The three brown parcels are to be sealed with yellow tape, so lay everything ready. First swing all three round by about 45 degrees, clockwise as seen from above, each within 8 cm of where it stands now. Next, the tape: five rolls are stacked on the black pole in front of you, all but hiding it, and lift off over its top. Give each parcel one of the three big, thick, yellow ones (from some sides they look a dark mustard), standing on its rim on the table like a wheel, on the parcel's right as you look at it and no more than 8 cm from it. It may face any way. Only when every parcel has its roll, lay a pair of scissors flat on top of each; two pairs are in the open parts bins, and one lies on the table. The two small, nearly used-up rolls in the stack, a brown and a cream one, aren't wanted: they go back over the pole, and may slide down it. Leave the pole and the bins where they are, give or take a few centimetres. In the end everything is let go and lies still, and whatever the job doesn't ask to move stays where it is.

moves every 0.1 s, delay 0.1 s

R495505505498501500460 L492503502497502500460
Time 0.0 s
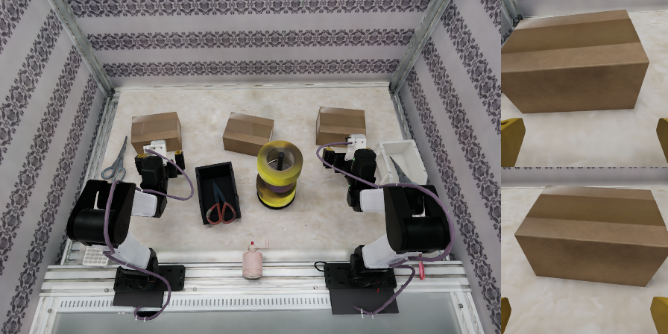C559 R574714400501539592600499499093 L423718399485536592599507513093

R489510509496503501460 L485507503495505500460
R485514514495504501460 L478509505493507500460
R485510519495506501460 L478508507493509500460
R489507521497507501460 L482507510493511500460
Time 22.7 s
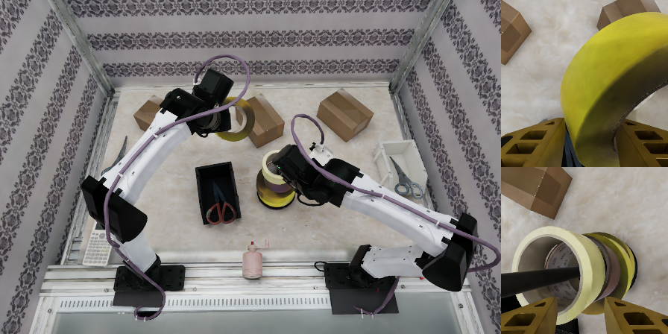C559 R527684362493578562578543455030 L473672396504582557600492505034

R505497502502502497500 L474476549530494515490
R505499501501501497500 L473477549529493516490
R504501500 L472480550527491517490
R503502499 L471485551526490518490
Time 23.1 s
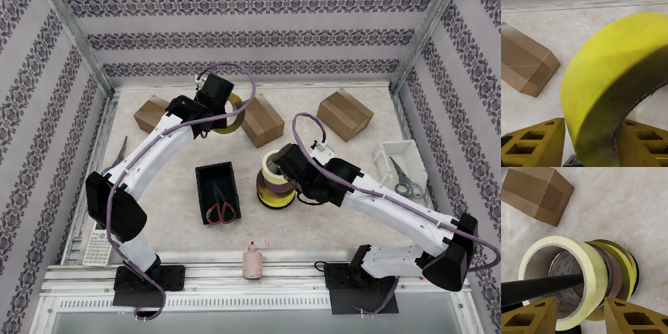C559 R528683363495576565578544455030 L467674406488571570599511505034

R502503498 L472492551523489519490
R502503498 L472497549522489520490
R501502498 L473495546521489519490
R500502499 L474490541521489516490
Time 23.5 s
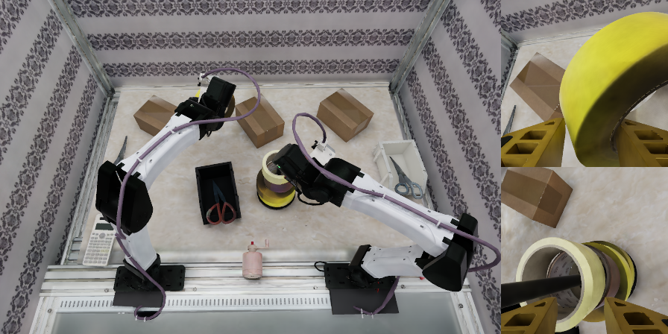C559 R529683363496576564578543454030 L460680417471558576594532512034

L477484536521490513490
L482479527519491507490
L483479523518492506490
L484481521516492505490
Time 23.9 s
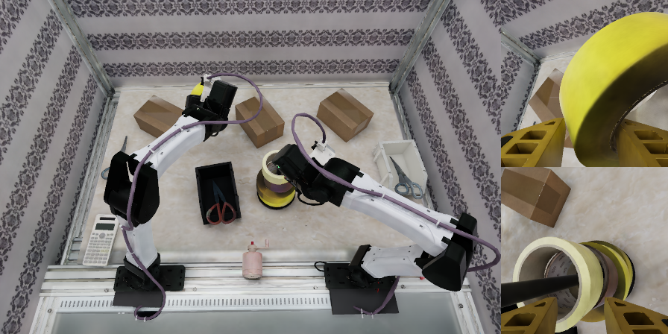C559 R529683363496577564578542454030 L456683424460547579587545518033

L484484520515492504490
L483487519514492504490
L483487517514493503490
L484486516514493503490
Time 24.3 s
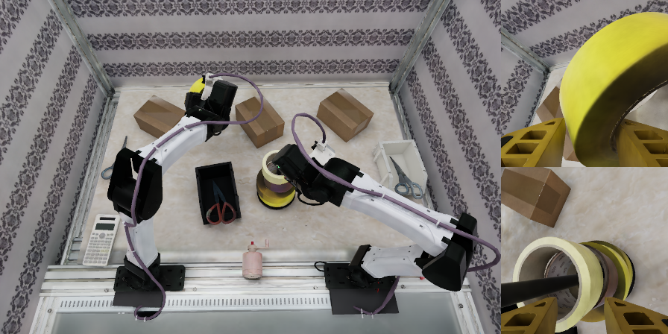C559 R529683363496577564578542454030 L455683428456540580584550521033

L485485515514493503490
L485485514514493502490
L486484511513493500490
L487484509512493499490
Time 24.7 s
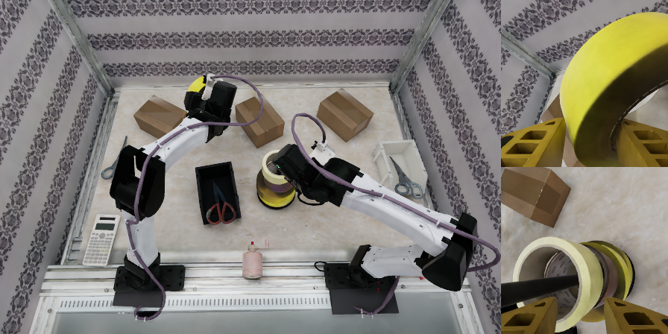C559 R529683363496577564579542454030 L454684430453536581581554523033

L488483508512494498490
L489483508512494497490
L489483507511494497490
L489484507511494497490
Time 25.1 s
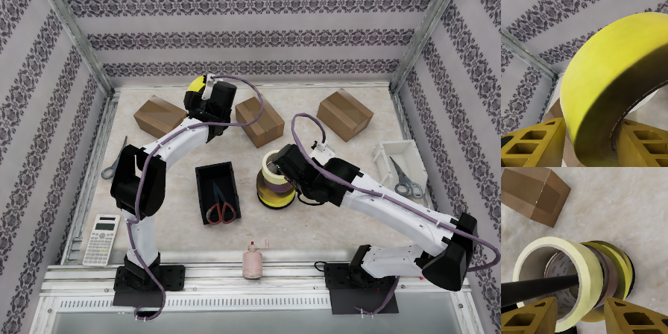C559 R529683363496577564579542454030 L453684431452534581580555524033

L490485506510495497490
L494487506509497497490
L499490504507499497490
L502492503505500497490
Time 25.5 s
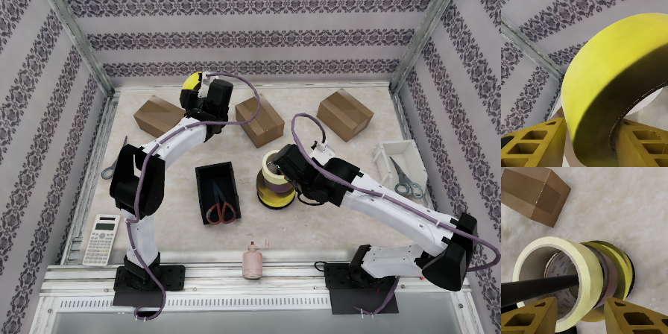C559 R529683363496577564579542454030 L450682432448530580579553531032

L503494502503501498490
L503496501
L502497500
L502498499
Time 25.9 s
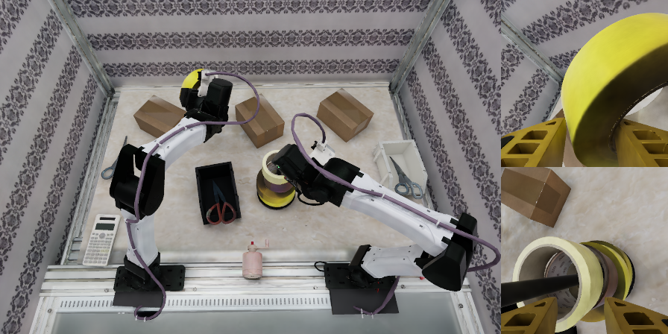C559 R529683363496577564579542454030 L450681433448528581580551533032

L502498499
L502499499
L502498499
L502499499
L502499499
L501499499
hold
R499506506503500504500 L500513500501499499490
R497512512505500508500 L500527500502499499490
R497519515506501510500 L500540501503498499490
R498519515506501511500 L500547503504497498490
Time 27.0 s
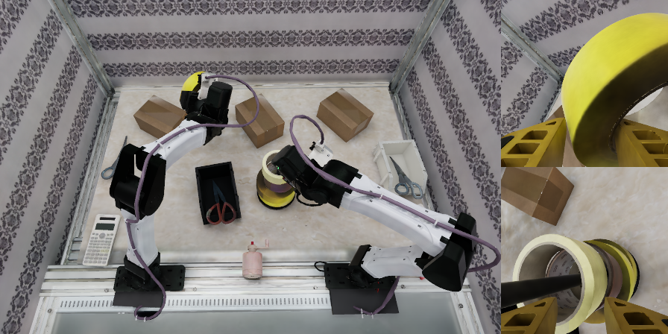C559 R528686364494576565578544456030 L450685432448528581580551533032

R497510514507501511500 L501539505504497498490
R496507511507500509500 L501541504504497498490
R497507507506500507500 L501539503504497498490
R499508505504501506500 L501536503505497498490
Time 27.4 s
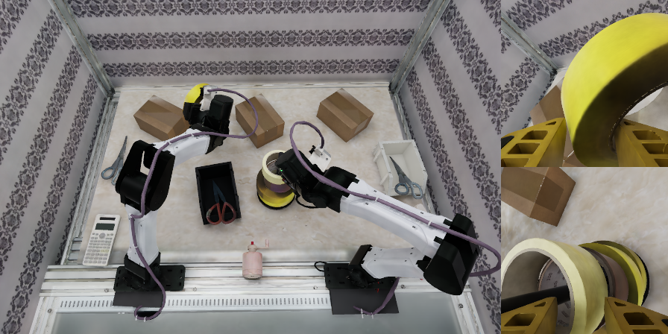C559 R527692367490574567576549457030 L449697432448528581579551534032

R501505504503501505500 L501535503504498499490
R502501504503501504500 L501531502503498499490
R503500503503501503500 L501526502503498499490
R504500502502501503500 L501523501503498499490
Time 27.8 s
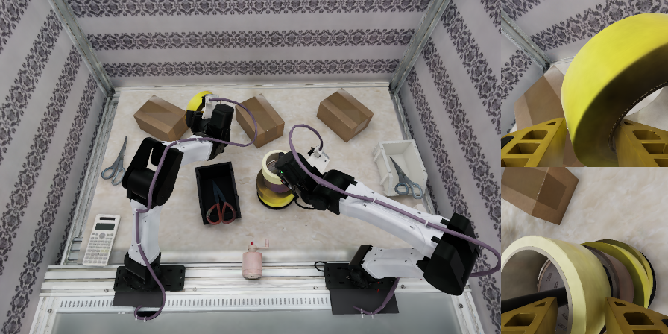C559 R526694367488573568575551458030 L450706433448527581580550535032

R504500502502501503500 L500521500502498499490
R504500502502501503500 L500521500
R504499502502501502500 L500520500
R502500501 L500520499
